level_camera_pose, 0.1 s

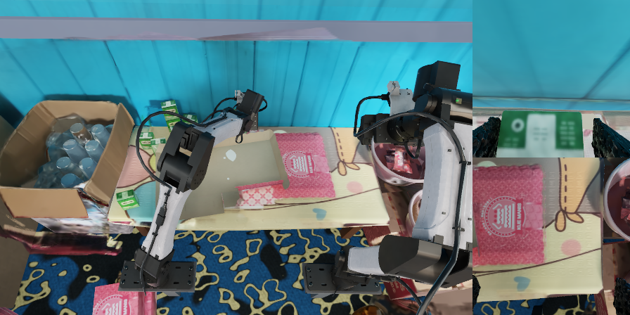R 363 536 421, 2 88 47, 100 0 -3, 94. L 31 781 685, -1 71 70, 100 1 0, 64. Camera 854, 1 83 55, 100 -1 0
R591634355502588547600500497094 L508695421499571570600501500064

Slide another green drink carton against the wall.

L508692420500572569600502499065
